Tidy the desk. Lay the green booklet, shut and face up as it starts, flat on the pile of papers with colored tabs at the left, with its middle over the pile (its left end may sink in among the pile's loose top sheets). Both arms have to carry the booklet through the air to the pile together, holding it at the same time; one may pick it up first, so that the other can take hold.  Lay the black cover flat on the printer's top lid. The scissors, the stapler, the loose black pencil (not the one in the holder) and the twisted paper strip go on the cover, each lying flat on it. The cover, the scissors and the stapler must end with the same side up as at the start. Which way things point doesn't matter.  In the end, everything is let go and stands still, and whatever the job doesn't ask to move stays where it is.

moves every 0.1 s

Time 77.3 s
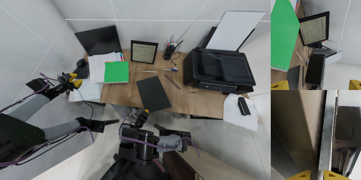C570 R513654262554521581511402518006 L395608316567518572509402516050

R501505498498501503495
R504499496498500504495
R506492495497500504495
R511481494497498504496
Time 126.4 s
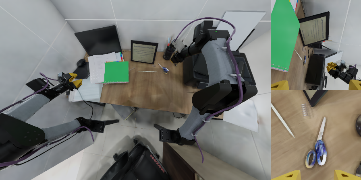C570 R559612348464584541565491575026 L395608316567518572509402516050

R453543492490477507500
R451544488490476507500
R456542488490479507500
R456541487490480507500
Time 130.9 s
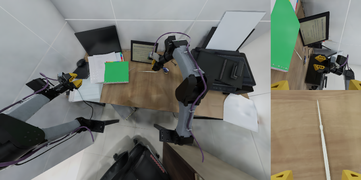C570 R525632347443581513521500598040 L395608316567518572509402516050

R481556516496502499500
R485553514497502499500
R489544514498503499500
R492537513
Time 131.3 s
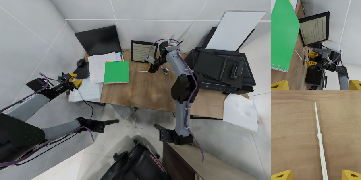C570 R520642349442581511521501598040 L395608316567518572509402516050

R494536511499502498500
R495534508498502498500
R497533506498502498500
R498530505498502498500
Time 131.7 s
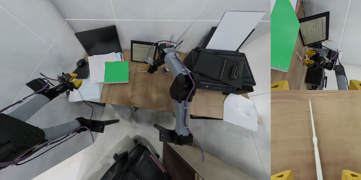C570 R518646351442581512521500598040 L395608316567518572509402516050

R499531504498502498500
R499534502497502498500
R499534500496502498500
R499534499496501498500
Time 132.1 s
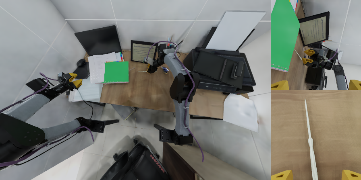C570 R518647352442580514522499598040 L395608316567518572509402516050

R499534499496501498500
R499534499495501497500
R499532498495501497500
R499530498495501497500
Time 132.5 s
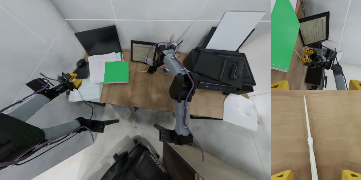C570 R518650352442580513522500598040 L395608316567518572509402516050

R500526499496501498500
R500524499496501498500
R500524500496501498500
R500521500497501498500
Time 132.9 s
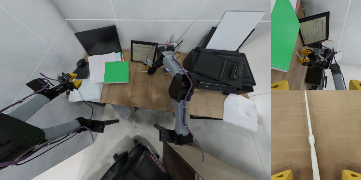C570 R518654352443581511522502598040 L395608316567518572509402516050

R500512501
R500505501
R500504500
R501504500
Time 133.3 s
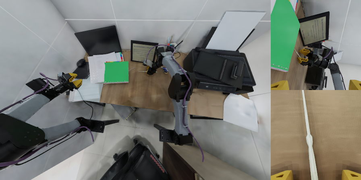C570 R518655352443581511522502597040 L395608316567518572509402516050

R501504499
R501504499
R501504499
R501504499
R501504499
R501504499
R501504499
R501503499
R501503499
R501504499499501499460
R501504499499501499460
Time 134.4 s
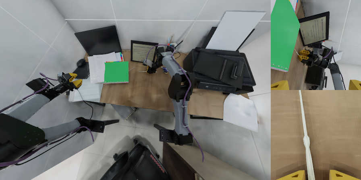C570 R518655353443581513523501597011 L395608316567518572509402516050

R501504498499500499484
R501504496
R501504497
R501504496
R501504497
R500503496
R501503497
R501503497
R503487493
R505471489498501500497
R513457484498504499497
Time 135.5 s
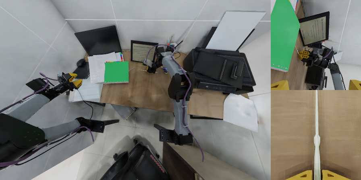C570 R518655353443581513523500597004 L395608316567518572509402516050

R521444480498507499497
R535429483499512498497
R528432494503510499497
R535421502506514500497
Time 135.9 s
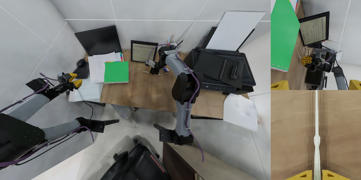C570 R525649346449586510531508595004 L395608316567518572509402516050

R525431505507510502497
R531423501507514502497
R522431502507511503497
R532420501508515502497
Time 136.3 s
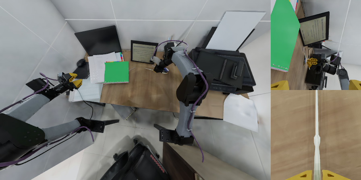C570 R533642346453587514542509590004 L395608316567518572509402516050

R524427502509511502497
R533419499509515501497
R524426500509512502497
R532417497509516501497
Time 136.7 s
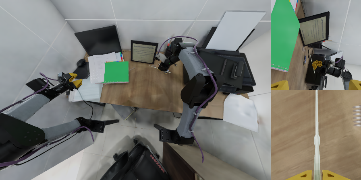C570 R541635344457589517554510584004 L395608316567518572509402516050

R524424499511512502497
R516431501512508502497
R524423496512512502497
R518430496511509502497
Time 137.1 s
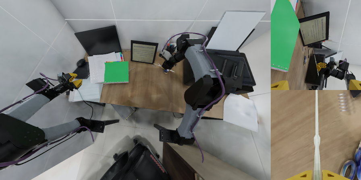C570 R547628343461590521562509578004 L395608316567518572509402516050

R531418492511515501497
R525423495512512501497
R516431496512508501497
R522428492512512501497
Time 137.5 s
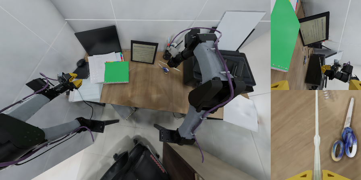C570 R554621341465590524570508570004 L395608316567518572509402516050

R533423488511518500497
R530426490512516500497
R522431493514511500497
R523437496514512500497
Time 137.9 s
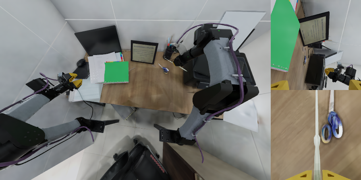C570 R563614339471591529580507560004 L395608316567518572509402516050

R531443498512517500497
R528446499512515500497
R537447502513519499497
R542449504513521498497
